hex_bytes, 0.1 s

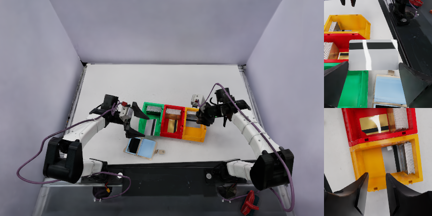R 189 796 416, -65 73 24, 31 -3 95, 28. L -77 772 364, 98 10 -16, -16 -1 -99, 85. Camera 957, 0 86 52, 100 -1 0

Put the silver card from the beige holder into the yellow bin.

80E7C78038198398E2AD78008008008008008001EB
